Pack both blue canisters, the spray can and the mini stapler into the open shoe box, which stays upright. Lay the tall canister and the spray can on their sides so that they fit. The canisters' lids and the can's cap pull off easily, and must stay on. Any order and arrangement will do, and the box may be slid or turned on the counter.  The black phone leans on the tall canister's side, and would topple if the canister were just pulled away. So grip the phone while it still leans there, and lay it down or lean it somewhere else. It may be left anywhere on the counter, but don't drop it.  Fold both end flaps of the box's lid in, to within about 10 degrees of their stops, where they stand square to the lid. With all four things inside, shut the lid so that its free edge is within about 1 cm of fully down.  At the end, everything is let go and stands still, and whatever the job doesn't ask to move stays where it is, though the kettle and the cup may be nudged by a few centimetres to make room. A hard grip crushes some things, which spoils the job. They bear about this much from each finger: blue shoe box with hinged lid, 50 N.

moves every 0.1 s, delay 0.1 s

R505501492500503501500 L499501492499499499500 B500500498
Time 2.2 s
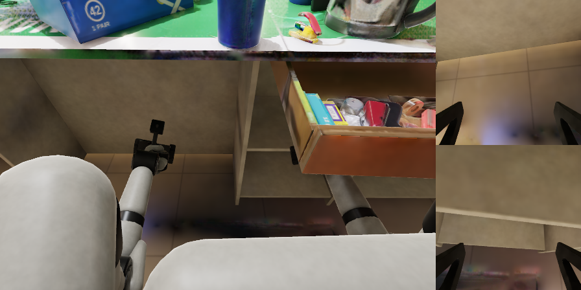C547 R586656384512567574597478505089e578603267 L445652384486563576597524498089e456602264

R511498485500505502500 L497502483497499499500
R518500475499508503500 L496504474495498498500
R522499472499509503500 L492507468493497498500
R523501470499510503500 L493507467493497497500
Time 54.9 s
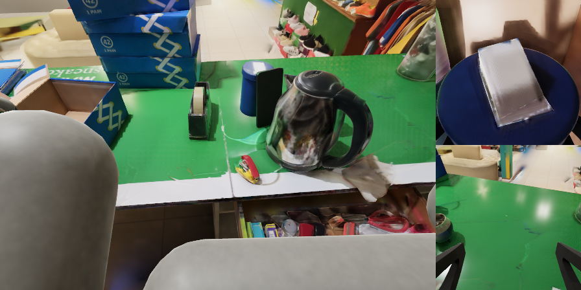C548 R650552353459530586591502542089e616573251 L392599331490600501491500400083e413510250

hold
L500499500500500501514
L500499499500500501507
L501499499500500500506
L503500500
L503500500
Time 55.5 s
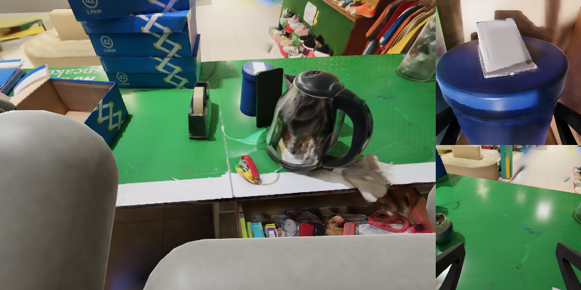C548 R650551353459530586591502542089e616573251 L392599331489599501492500400088e413510250

L502500499
hold
hold
hold
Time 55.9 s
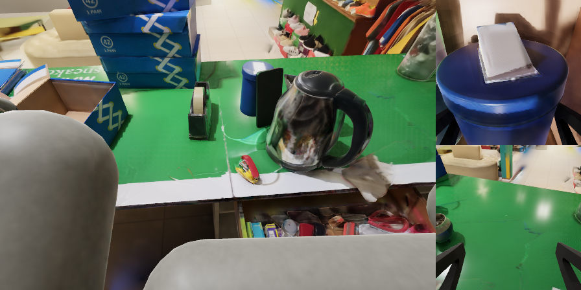C548 R650551353459530586591502542089e616572251 L392599331490599501491500400088e413509250

hold
R493499507498500499500 L498490500
R486499514496500499500 L496482501
R477497521494500497500 L493470502
R474494524494501496500 L490464501
R472494526494501496500 L489459502
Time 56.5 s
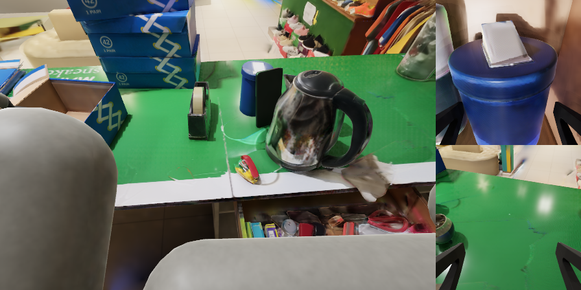C548 R644552359460536584591502542089e617570253 L392593331491600501491500400088e414507249

R482495516496500498500 L492472501
R483495516496500498500 L497477503501499499500
R479496521494501498500 L501476505501498497500
R472496525493501497500 L502471508502498498500
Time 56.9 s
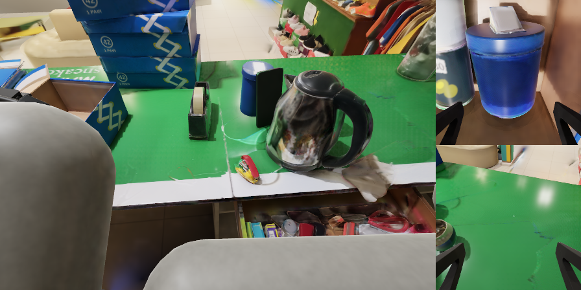C548 R635552367462544581591503541089e619566258 L390583331492600501493501400088e415504247

R481491516497501497500 L501477507502499499500
R482491516497501497500 L506484507502497497500
R479496521494501498500 L512486510503494494500
R473495525493500498500 L516483515504494493500
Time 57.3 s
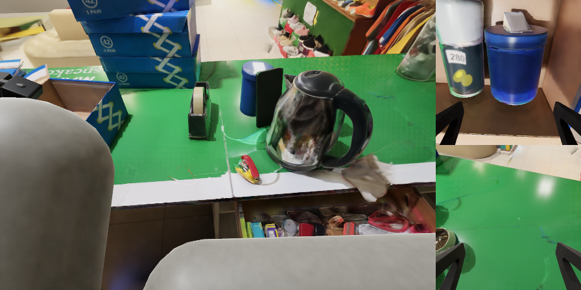C548 R626551374464552578591502541089e620560264 L392576334496600504497504400088e415503247

R484489516497501497500 L511487511503497496500
R484488515497501497500 L513490511503496495500
R478495518494502497500 L519489514504493492500
R472495521494501497500 L525487518505494491500
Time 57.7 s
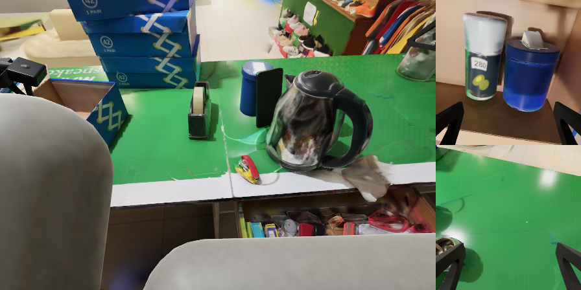C548 R614552383467562571591502541089e619551272 L399572340506599510507510401088e415504247

R485488514 L515490512504497495500
R483490512497501498500 L514490513504496495500
R477498514493502497500 L519489517505493492500
R467497516493500497500 L525487520506494491500
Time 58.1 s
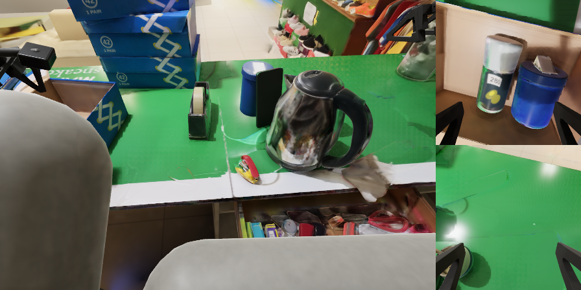C548 R607551387469567567592502540089e617545279 L404569344512598515515513402088e414505248

R467490513495501497500 L524486519506494491500
R467492511494502497500 L524485520506493491500
R465495510493500497500e483479522 L523486519506493492500
R464497507493500497500e483480520 L524486519506494492500
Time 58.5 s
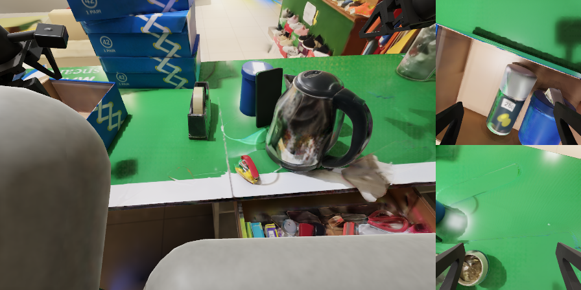C548 R594551391474576560592501539089e610539289 L414566351523594524527518405088e413507250

R464494503493500498500 L523486519506493491500
R460495502494499498500 L524485520507493491500
R460499499493500497500 L523486518506494491500
R460501496492500497500 L523486518506494492500
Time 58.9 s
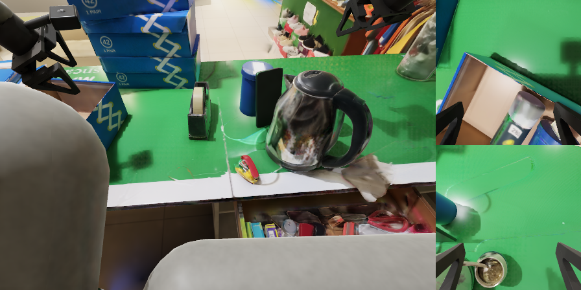C548 R580551392478583552592501538089e603533296 L423562359531589534539521410088e413510252

R462499495492500497500 L522486518506493492500
R475494498496499498500 L516489512504496495500
R473497497496499498500 L509491508503498497500
R468501495493500497500e480481509 L507492507503498497500
